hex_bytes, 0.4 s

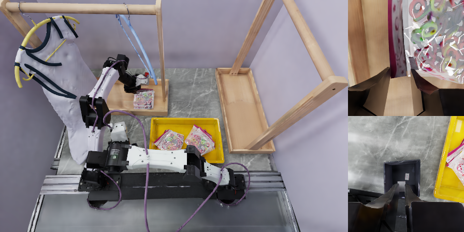R -202 761 240, -13 71 69, 98 -2 20, 10. L -217 859 638, 48 86 14, -1 16 -99, 32. Camera 936, 1 88 47, 100 -1 0

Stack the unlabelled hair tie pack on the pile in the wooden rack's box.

800800800800800800FEE7F88018057FF7F87FFC62
